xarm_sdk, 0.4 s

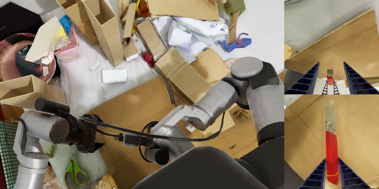R 194 -42 69, 16 21 -97, 79 -61 0, 28. L 294 84 67, -23 -31 -92, 81 -59 0, 58. Camera 186 -10 989, 17 -11 -98, -52 -85 0
right.set_servo_cartesian([193.7, -42.3, 69.5, -180.0, -15.2, 52.5])
right.set_gripper_position(231)
left.set_servo_cartesian([294.4, 84.0, 66.7, -179.9, 22.8, 53.7])
left.set_gripper_position(475)

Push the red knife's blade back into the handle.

right.set_servo_cartesian([193.7, -42.2, 69.6, -180.1, -15.2, 52.7])
right.set_gripper_position(112)
left.set_servo_cartesian([284.5, 70.6, 54.7, -180.0, 23.0, 53.5])
left.set_gripper_position(0)
